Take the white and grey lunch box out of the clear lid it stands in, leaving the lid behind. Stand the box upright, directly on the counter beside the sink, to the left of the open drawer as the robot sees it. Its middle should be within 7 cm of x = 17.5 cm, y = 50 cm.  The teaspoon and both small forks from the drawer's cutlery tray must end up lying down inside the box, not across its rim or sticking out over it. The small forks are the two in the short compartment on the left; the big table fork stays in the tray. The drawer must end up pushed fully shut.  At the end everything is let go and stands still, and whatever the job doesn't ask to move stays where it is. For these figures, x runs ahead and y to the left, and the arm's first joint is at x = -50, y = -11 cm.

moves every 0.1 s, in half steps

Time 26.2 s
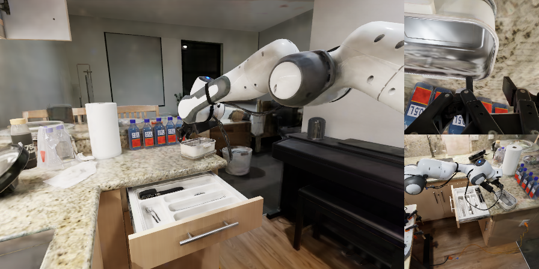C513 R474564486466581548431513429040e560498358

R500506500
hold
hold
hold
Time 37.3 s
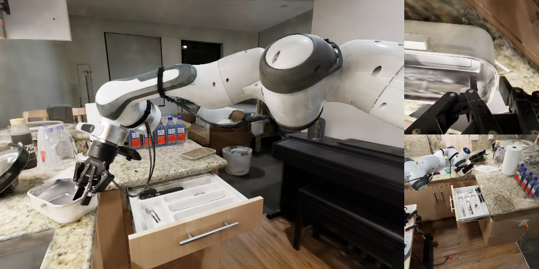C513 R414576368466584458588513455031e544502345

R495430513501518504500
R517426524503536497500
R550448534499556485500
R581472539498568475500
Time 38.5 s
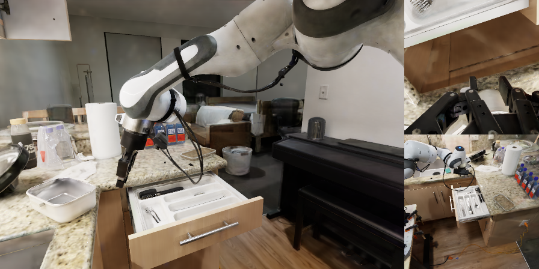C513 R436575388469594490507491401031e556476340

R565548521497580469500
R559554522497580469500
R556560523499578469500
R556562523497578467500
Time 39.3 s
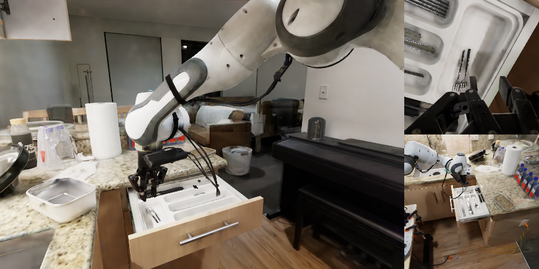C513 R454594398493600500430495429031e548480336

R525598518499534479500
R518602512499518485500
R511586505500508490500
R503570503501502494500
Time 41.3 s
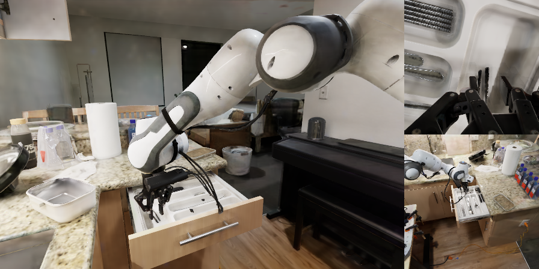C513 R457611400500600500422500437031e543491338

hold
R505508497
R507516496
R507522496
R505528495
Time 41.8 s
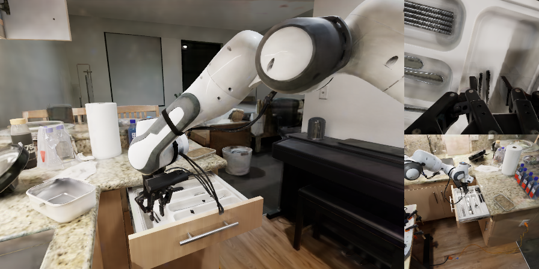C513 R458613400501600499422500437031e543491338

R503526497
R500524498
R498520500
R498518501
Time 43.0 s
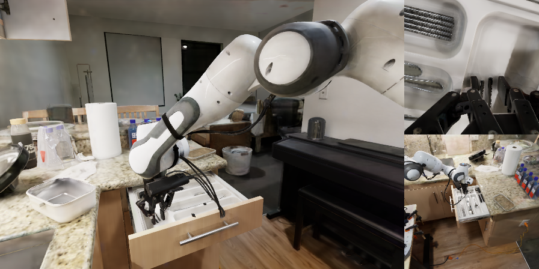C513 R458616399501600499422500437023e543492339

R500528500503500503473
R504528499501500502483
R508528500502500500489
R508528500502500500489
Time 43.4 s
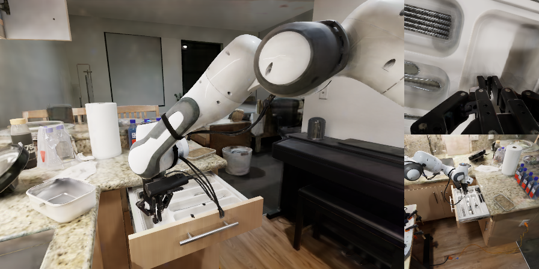C513 R458616399501600499422500437011e543492338

R508528500502500500489
R508528500
R508528500
R508528500
R508528500
R511508498
R515488495
R515462495
R515438495
R506394491503498503490
R499356487503496505490
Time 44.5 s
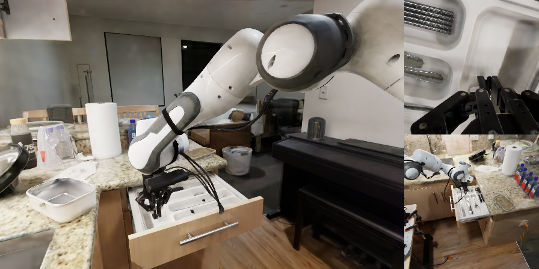C513 R457610400499600501422500437010e544489337

R483328477506488508490
R468316468507482512490
R450322458511474515490
R441332452511470515490
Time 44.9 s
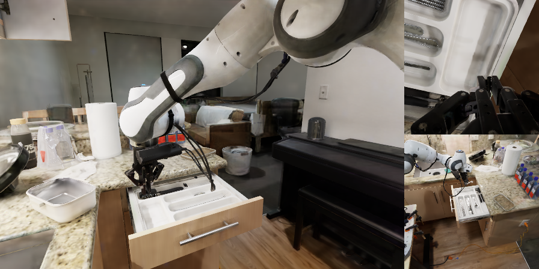C513 R448585399492599506426498432010e547478333

R421362443513468515490
R401384438513466515490
R378418433515466516490
R359442434514466518490
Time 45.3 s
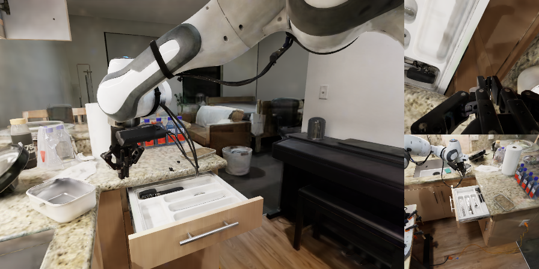C513 R434568390483598511437498423010e547475327

R346466438514468518490
R335482443516468520490
R340492455514472520490
R351496461514474520490
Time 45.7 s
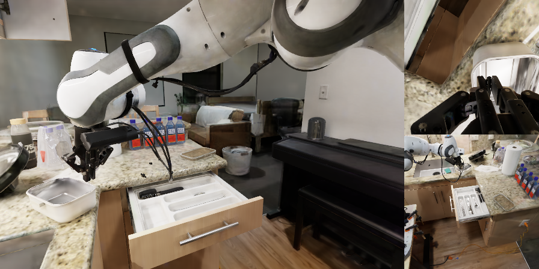C513 R413565379474595515447499415010e539482324

R378494476510480517490
R404492488509482514490
R436488500506488510490
R461486507504490507490
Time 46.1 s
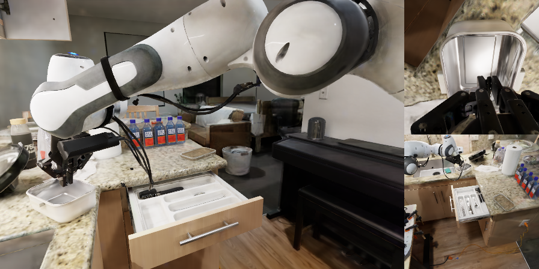C513 R401566375468593516452499412010e534492323

R478486507503492503490
R487486505501492502490
R491486502502494500490
R494488501500494500490
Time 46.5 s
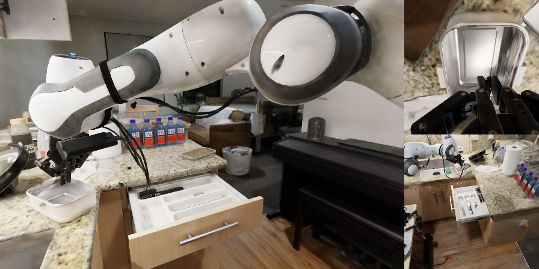C513 R399565376467593517453499412010e533495323

R496490499
R497494497
R499498496
R499502498
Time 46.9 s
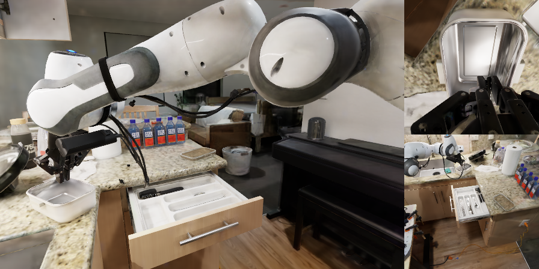C513 R399564376466593517455500411010e533495323

hold
hold
hold
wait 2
R504520499
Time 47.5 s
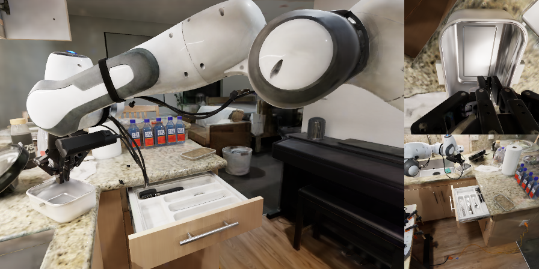C513 R398564376466593517455500411010e532496323

R507542497499500498490
R511568496497500495490
R515586497497500493490
R515584495497500493490
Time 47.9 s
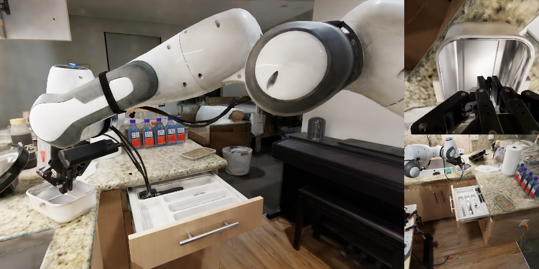C513 R400573375470594515454500411010e532499324

R513576497
R509554498499500498490
R506536501
R504522501
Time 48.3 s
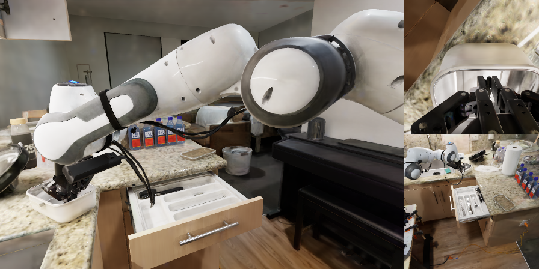C513 R402583375473595513454500411010e531502324

R501516502501500502490
R501512502
R500510502
R500508502501500502514
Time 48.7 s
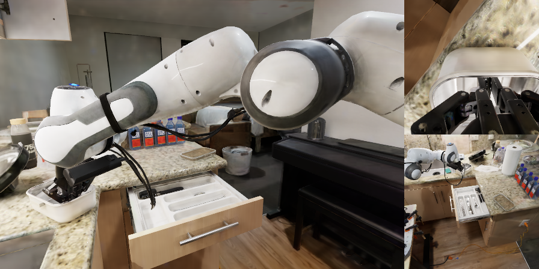C513 R403584374474596513454500411010e531503324

R500506502501500502510
R500504502501500502510
R500504502
R497494503
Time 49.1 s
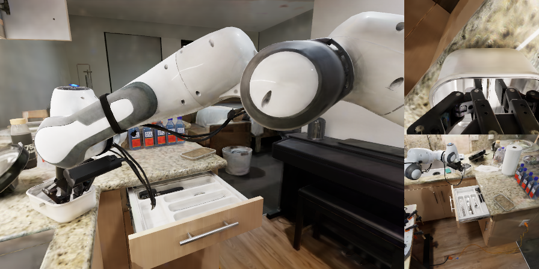C513 R403584374474596513454500411020e531503324

R493484504503500505500
R490460506504500507500
R488438509504500509500
R494402517506496510500
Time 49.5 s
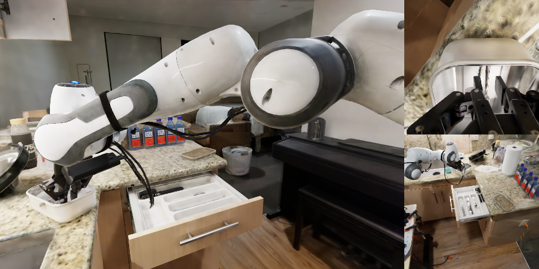C513 R400580375470594514455499411020e531501324

R505376524508492510500
R556402544507480504500
R607444560506468493500
R648488569503458486500
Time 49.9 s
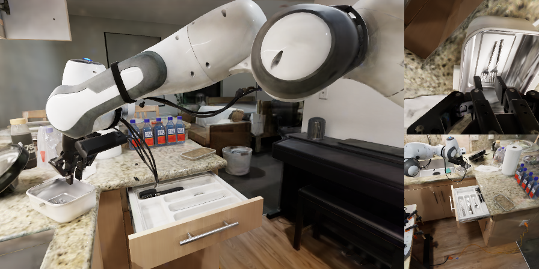C513 R405567384467593515464502407020e536492327

R671512570502454482500
R674528565503452480500
R667536559503452480500
R655546557502450482500
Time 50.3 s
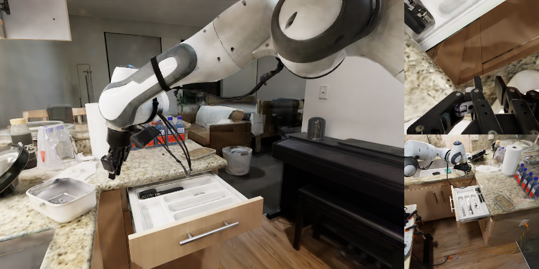C513 R428572399473596509488506401020e547482336

R643556558504450482500
R635564564504450482500
R628568567504452484500
R623570572504452484500
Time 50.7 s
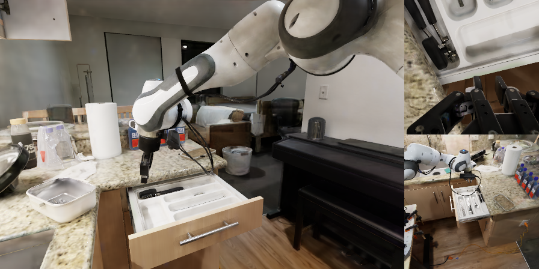C513 R449583412480598505513507401020e554481343

R620574575504452482500
R616578576504452482500
R611580577504454482500
R598576564504462484500
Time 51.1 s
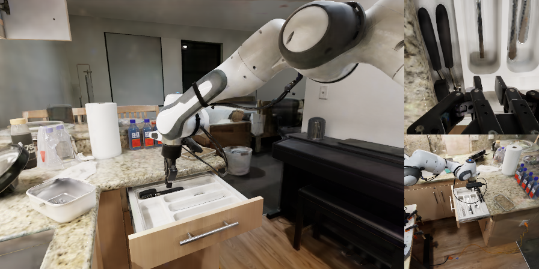C513 R467595424487599502536507407020e559485350

R584570552503470488500
R569568539504480493500
R559568530503488495500
R544556523505494497500
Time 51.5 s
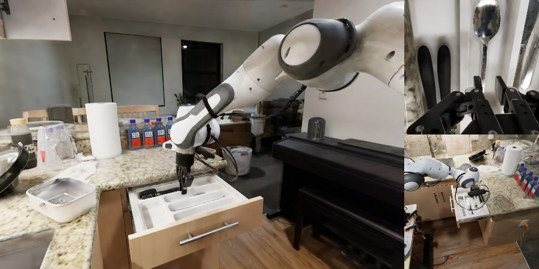C513 R479606431491600501545505411020e562489355

R537548517504496499500
R522528511506496499500
R513512507506496499500
R505500503506498499500
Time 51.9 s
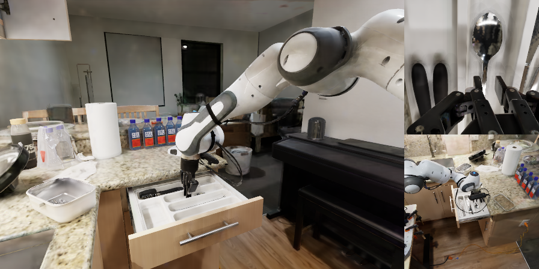C513 R482612432490600501545505411020e563491357

R503496503
R504496501
R504496501
R504496499
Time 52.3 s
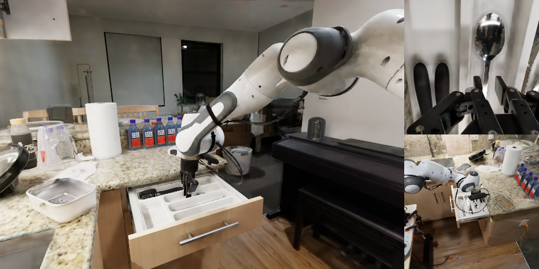C513 R482612433490599502547506412020e563491357

R505494497
R505494497
R505492497
R502494499
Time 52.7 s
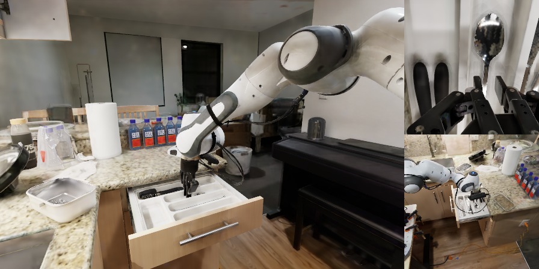C513 R482611432490599503547507412020e563491356

R502496499
hold
hold
hold
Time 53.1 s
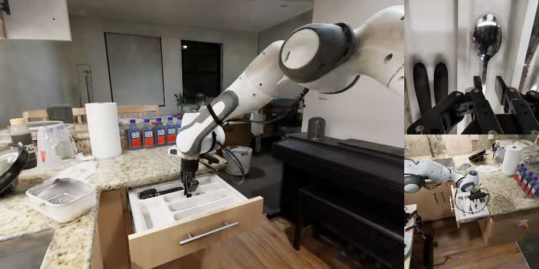C513 R483611432491600503546507412020e563490356

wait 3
R494506507
R491512512
R491520512
R491528512
R491532512
R489534514
R488532516
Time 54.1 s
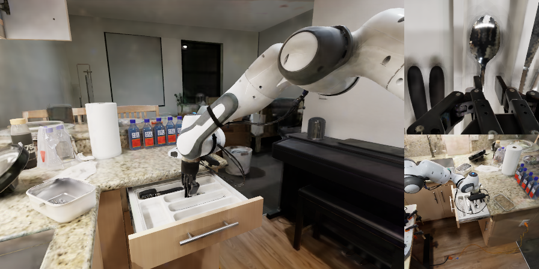C513 R483614431491600502546506411020e563491356

R488530516
R491526514
R493528511
R493528511500500500480
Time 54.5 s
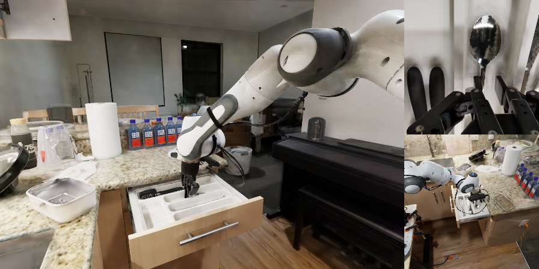C513 R483614432491600503546506411018e563492357

R493528511500500500480
R494528509500500500483
R494530507500500500493
R495530505
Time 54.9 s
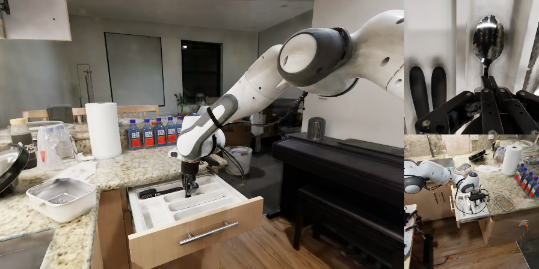C513 R483614432491600503546507411000e563491357

R495530505
R495530505
R495530505
R495530505
R495530505
R495530505
R500514500
R505500497
R506474493
R506446491
R488404479500506502500
R473368465497512505500
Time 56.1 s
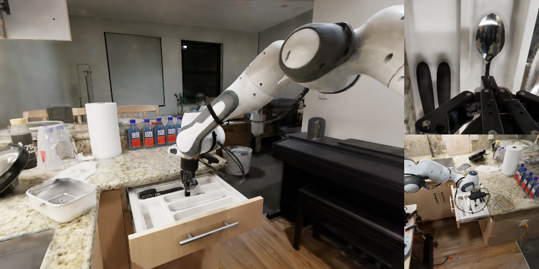C513 R481608433489599505545509411000e563488355

R444352440495522511500
R422352418492530517500
R409360405490536518500
R402370401490538518500
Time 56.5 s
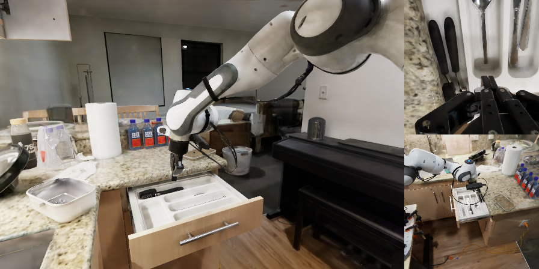C513 R468587424481598506530511405000e564478349

R395380404491540521500
R390386407491542521500
R381398411493542523500
R372408415492544525500
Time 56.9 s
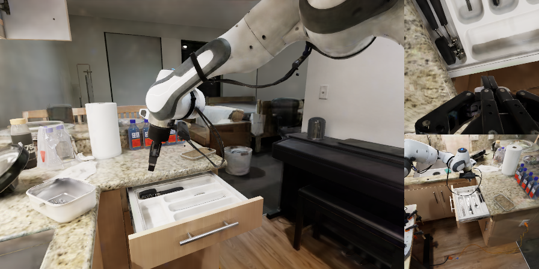C513 R450571411471595508509510401000e560472341

R360428420494544525500
R353442427494544525500
R341458432494542525500
R332472436494542525500
